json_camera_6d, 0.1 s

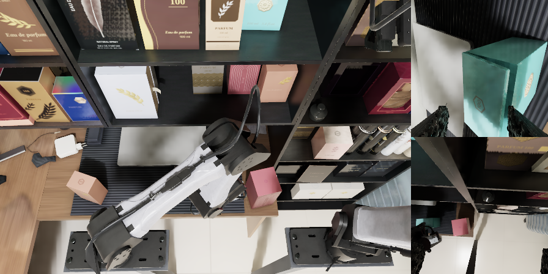R 315 -158 494, -1 -1 100, 100 -1 1, 94. L 9 157 1003, -7 -15 99, 12 98 16, 50. Camera 1132, 0 -47 -89
{"right": {"position": [0.315, -0.158, 0.494], "rotation": [-0.013, -1.000, -0.009, 1.000, -0.013, 0.010], "gripper": 0.094}, "left": {"position": [0.009, 0.157, 1.003], "rotation": [0.990, -0.130, 0.047, 0.121, 0.980, 0.156], "gripper": 0.050}}

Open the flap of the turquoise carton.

{"right": {"position": [0.315, -0.158, 0.493], "rotation": [-0.012, -1.000, -0.010, 1.000, -0.012, 0.009], "gripper": 0.094}, "left": {"position": [-0.002, 0.171, 1.011], "rotation": [0.990, -0.113, 0.079, 0.102, 0.986, 0.132], "gripper": 0.050}}
